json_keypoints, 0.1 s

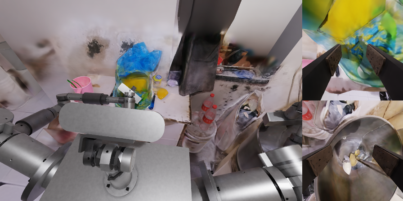R 378 -676 370, 32 -37 -87, -6 -93 37, 78. L 560 174 320, 70 26 -67, -23 -80 -55, 47. Camera -116 -74 982, 68 10 -72, 14 -99 0
{"right": {"points": [339.3, -631.7, 474.2, 381.0, -631.1, 351.5, 375.0, -721.8, 388.1]}, "left": {"points": [476.2, 143.7, 400.0, 552.5, 147.3, 301.5, 568.2, 201.3, 338.6]}}

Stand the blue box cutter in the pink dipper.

{"left": {"points": [455.2, 82.5, 370.0, 539.1, 58.9, 280.8, 551.1, 122.7, 301.1]}}
